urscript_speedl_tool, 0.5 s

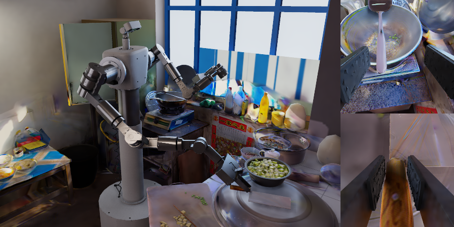R 378 846 1255, 72 64 -27, -35 0 -94, 24. L 190 625 2390, -52 62 59, 75 0 66, 62. Camera 986, 0 34 94, 100 0 0

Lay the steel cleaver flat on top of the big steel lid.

speedl(in_tool([-0.016, -0.023, 0.071, 0.04, -0.01, -0.04]), a=5) # right
rq_move(255) # right
speedl(in_tool([0.000, 0.000, 0.000, 0.00, 0.00, 0.00]), a=5) # left
rq_move(88) # left
